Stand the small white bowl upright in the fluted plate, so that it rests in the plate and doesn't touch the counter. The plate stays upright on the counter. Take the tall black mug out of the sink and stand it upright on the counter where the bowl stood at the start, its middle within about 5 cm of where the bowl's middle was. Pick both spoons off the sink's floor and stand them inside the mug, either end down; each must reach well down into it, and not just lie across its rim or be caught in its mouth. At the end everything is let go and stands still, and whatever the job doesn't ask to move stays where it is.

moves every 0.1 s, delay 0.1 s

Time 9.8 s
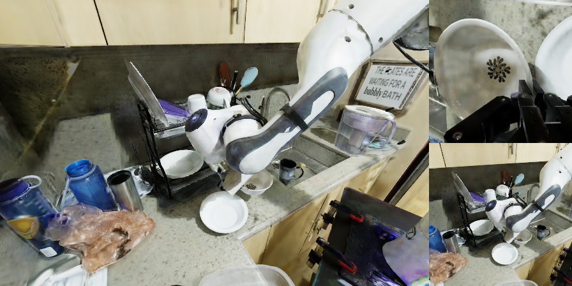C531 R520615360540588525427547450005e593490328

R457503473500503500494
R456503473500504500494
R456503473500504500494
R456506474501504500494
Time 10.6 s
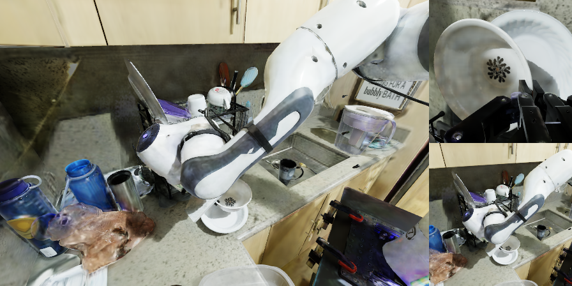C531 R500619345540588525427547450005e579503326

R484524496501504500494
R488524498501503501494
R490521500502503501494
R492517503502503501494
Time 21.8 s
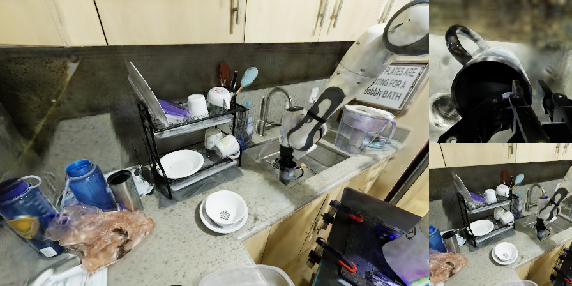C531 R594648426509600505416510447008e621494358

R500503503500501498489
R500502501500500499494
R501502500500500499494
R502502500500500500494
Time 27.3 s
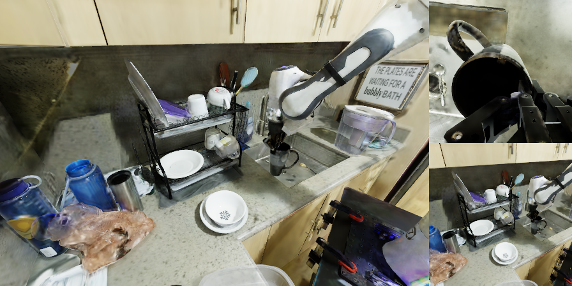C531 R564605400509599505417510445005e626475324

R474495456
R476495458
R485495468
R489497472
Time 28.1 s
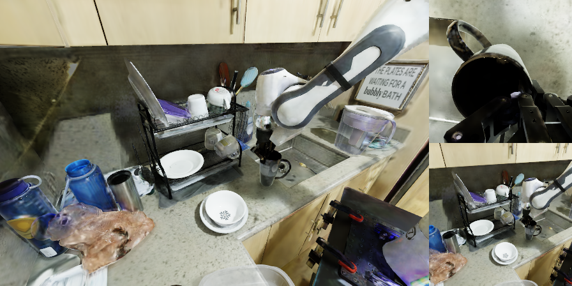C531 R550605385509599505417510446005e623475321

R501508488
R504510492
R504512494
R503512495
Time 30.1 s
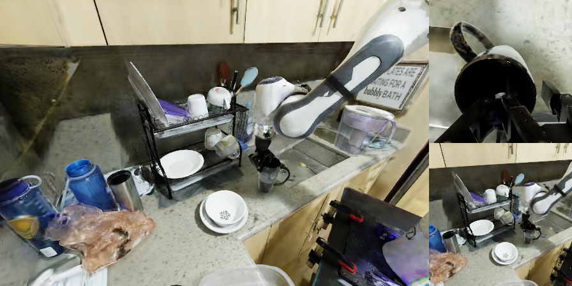C531 R550610382510599505416511447034e622475322

hold
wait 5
R500478501500500500534
R501456503500500500534
R511457514501500501531
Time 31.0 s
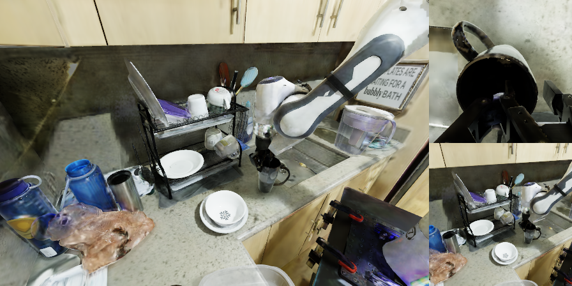C531 R550608383510599506416511448046e623475321

R521466523501500503522
R530482528501499503513
R536496530501499503500
R536503532501499504500
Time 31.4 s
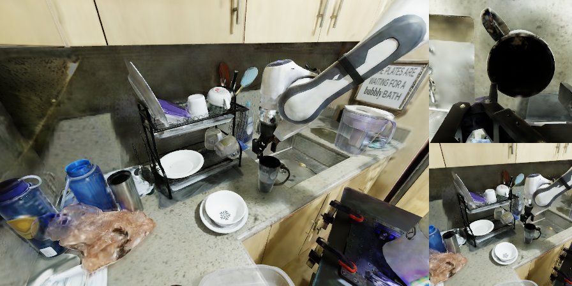C531 R556599391507599510415511449068e627473317

R534505532501498505500
R534506533502498505500
R533505534502498505500
R533505533503498505500
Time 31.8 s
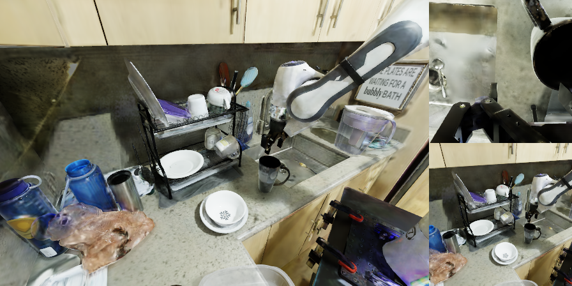C531 R566601402503599513414509449068e630473318

R532508534503498505500
R531512534502498505500
R530515534502498504500
R528521534502498504500
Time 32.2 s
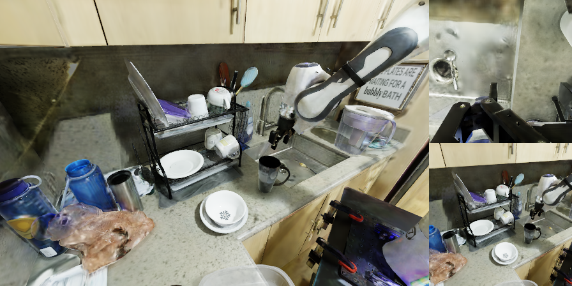C531 R576602412499598517414508450068e631473321

R527525534502498504500
R526529533501498505500
R524533533501498504500
R523536533502498504500
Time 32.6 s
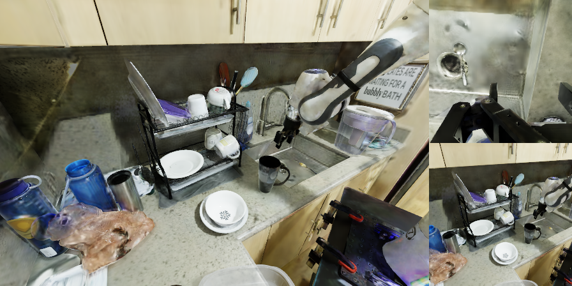C531 R586610422494598521414506449068e630475328

R522537532502499504500
R520540532501499503500
R519542532501499503500
R517543533501498503500
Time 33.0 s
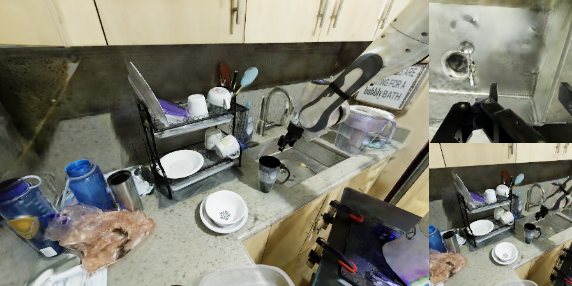C531 R592620429492597523414505450068e629479339

R515545532502498503500
R514547531502498503500
R512547530501499503500
R512548530501499504500
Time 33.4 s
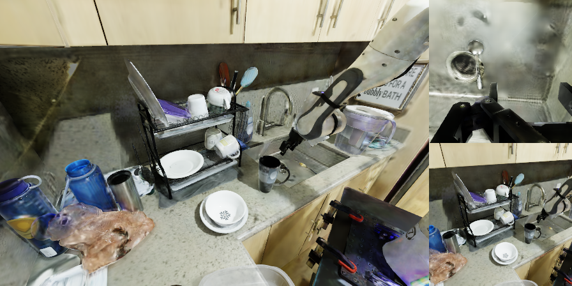C531 R598631436490596525414504449068e629486350

R512548531501499504500
R512548531502499504500
R513548531502499504500
R512549531502499504500
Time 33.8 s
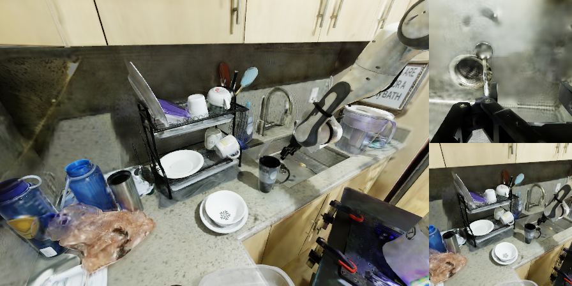C531 R603643442488596527414503449068e631495362

R512548531502499504500
R512548532502499504500
R511546531503499504500
R510543529503499504500
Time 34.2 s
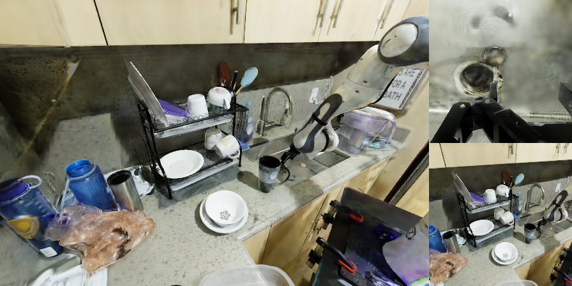C531 R607654448486595528414503450068e635504370

R508536525502499504500
R506531522502498504500
R504525520502498503500
R503520518502499503500
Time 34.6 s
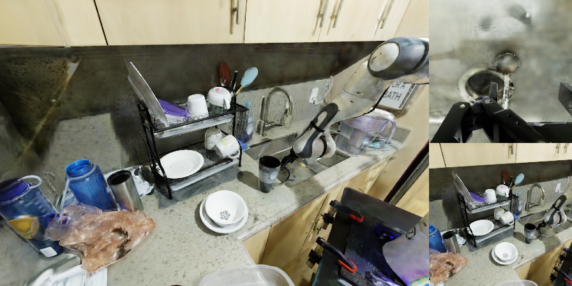C531 R610663452484594530414501450068e638513376

R502517516502499503500
R501515514502499503500
R501514513501499503500
R502513512
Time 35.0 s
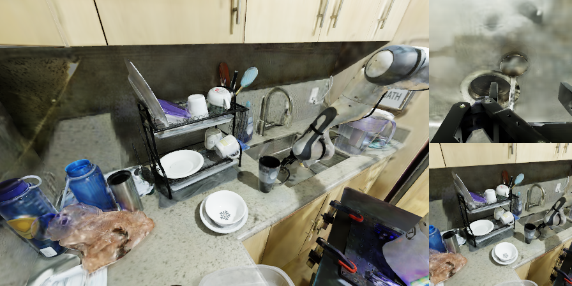C531 R611667455483594530414501450068e641518379

R502511511
R501510510
R501510509
R500508508
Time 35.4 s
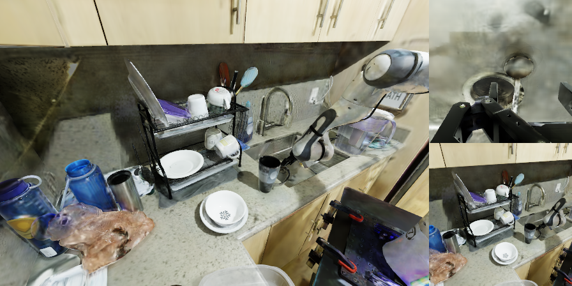C531 R612668456483594531413501450068e642520380

R500507507
R500505507
R500505506
R500504505
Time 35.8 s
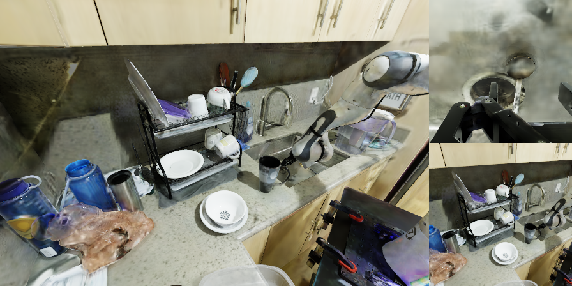C531 R612669457482593531414500449068e643521380

R501503503
R500502501
hold
hold
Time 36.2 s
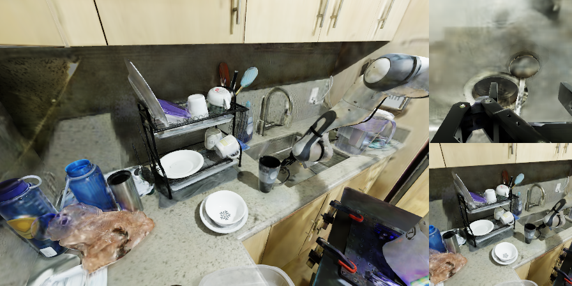C531 R612670458481593531414500449068e644523381

R499499499
hold
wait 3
R499514501
R498528503
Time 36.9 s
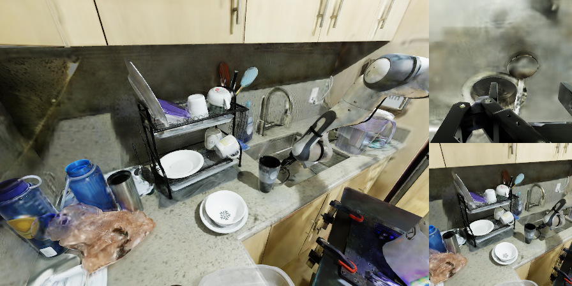C531 R612671458481593531414499449068e644525382

R498535505
R498534506
R499529507
R499518507
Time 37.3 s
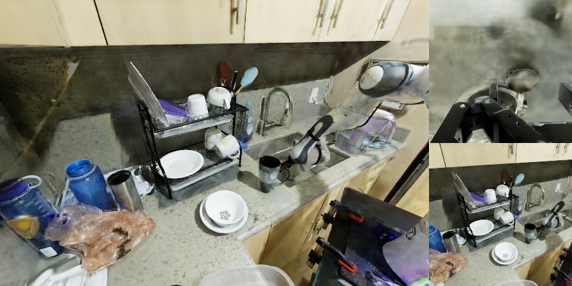C531 R611679458480594529414498449068e644529383

R500510507503500499500
R501505506503500499500
R501503505503500499500
R501502504503500499460
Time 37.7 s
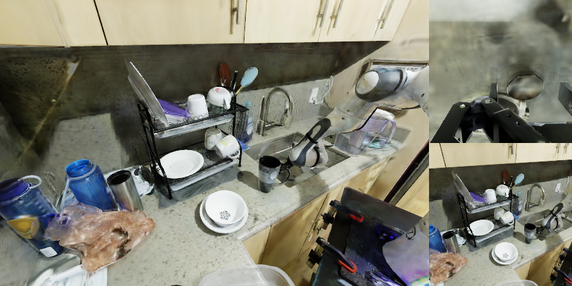C531 R611681458480594529414498449068e644532384

R501503503503500499460
R501503502502500499460
R501503501501500499460
R500501501501500499460
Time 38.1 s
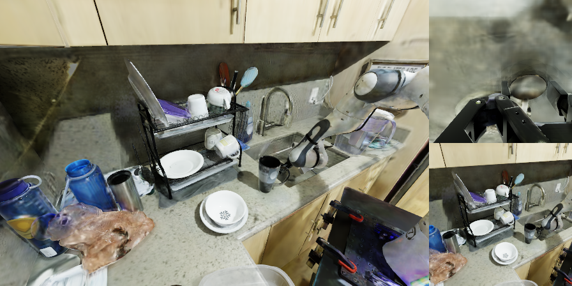C531 R611681459481593531414500449042e643533384

R501501501500501500460
R500483500500501500460
R501466499500501500460
R501442499
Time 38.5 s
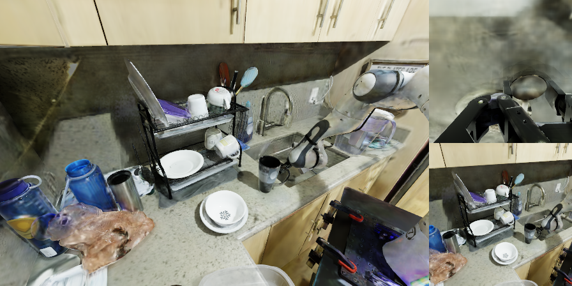C531 R611679461481593533414501448041e642529383

R500421496
R500421491497501501490
R500429484495502501490
R502451480495502501490
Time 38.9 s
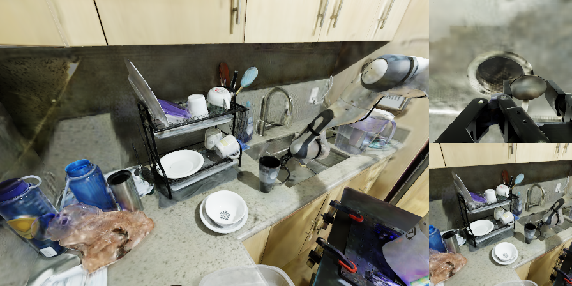C531 R610660464482592535415503448041e642519379

R503472479495502501490
R503486480495502501490
R501493482495502501490
R501494485496502502490
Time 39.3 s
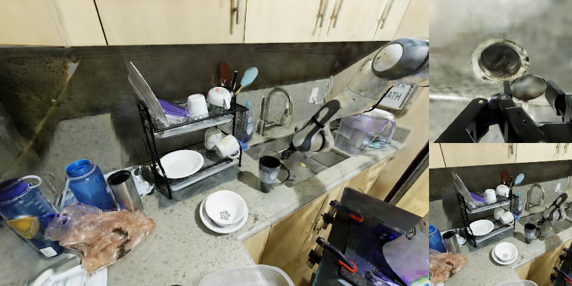C531 R611657462482592534415503448041e643513376

R501493487496502502490
R501492490497502501490
R501492493
R500494496
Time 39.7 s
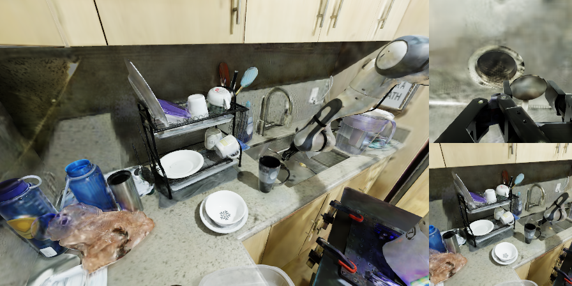C531 R611655459482593531414500449041e644511375

R499497498
hold
R500502501
R500503502
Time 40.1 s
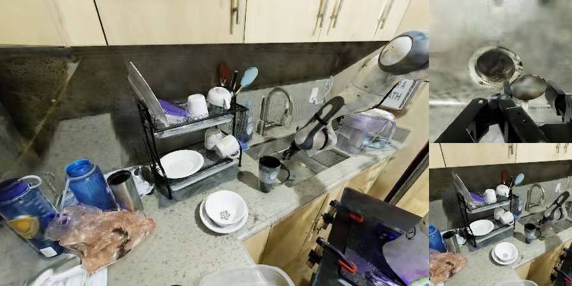C531 R611654459482593531414500449041e643509374

R500503502
R499503503
R499503503
R499502503
R499503503
R499502503
R499479495499494494490
R499456487498488488490
R500433479496483482490
R501415472496480479490
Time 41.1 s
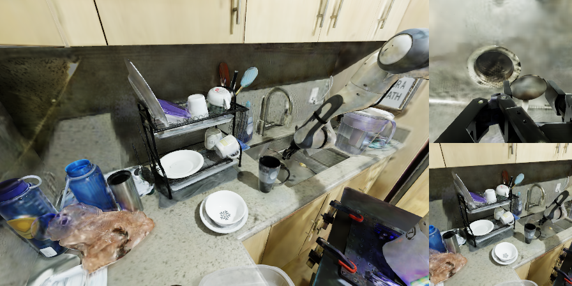C531 R609647458488595527419506441041e638502368

R504429473497485484490
R507429468497486483490
R511432464496485482490
R512428462495483479490
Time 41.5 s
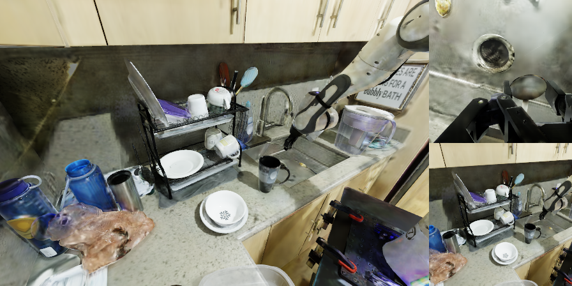C531 R608628453498597524430515430041e632490355

R510420462495482479490
R508416462495482478490
R509415462496482478490
R507421461496481478490
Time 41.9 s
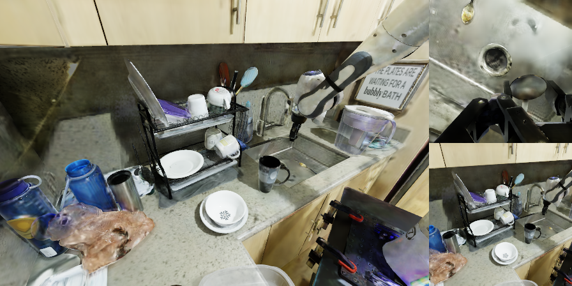C531 R608603444516597519449524417041e631479337

R505428461496480478490
R500439462495480478490
R495447463496480479490
R491456466496480480490
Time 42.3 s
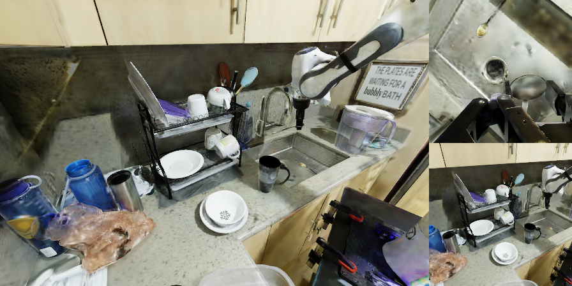C531 R605584433532593518470528409041e633474324

R489462469496481480490
R486467470496482480490
R484469472497482480490
R480473473497482481490
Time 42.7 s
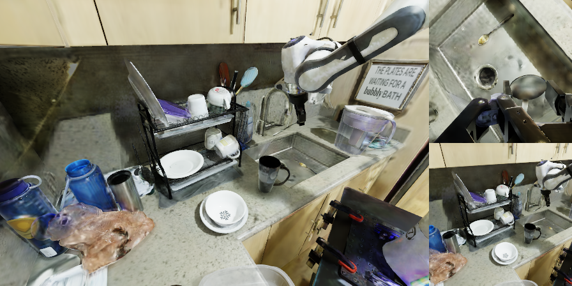C531 R598576422544587520491527404041e632472318

R478475473497482481490
R476478474497483481490
R475480475497483481490
R474481476497483481490
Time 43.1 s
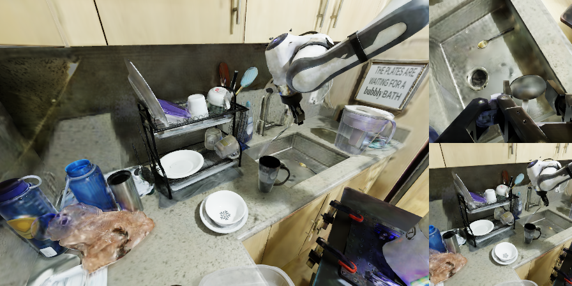C531 R589570412554580525511523403041e630472315

R472483477497483481490
R471485479497484481490
R469486480497484481490
R468487481497484482490
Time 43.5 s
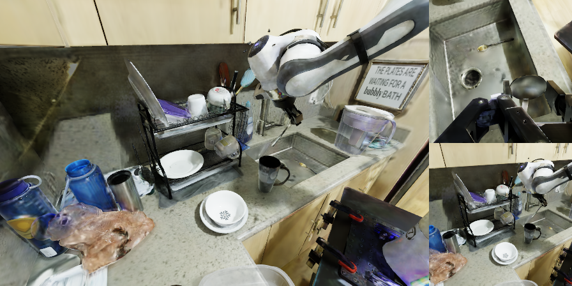C531 R580566402563572531528516405041e627473314

R467487481497484482490
R466488481497484482490
R465489481497484481490
R468501484497485483490
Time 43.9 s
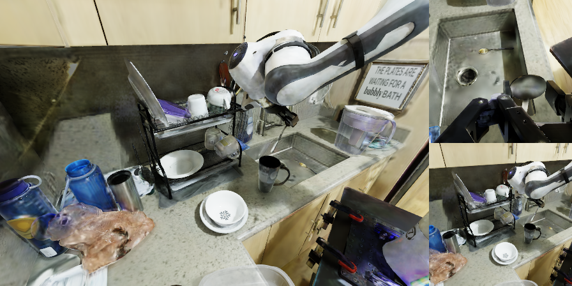C531 R571564393567564537542508410041e622474316

R470513487498487485490
R480529496499491489490
R488539503500495492490
R494544508501498495490
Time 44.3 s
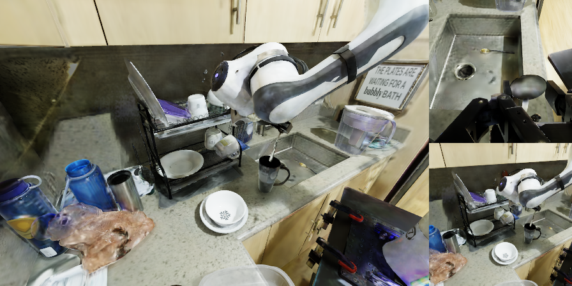C531 R564572387570557542552499415041e614477320

R494547509502499497490
R492548509
R491548508503499500490
R493534508503498501490
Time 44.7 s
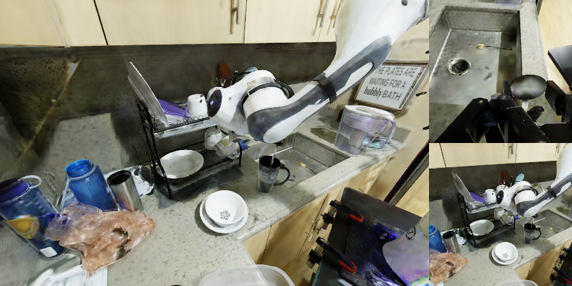C531 R563586387572556541552497415041e609481326

R493531507503498501490
R493527508504498501490
R494525508504498501490
R494524508504499501490
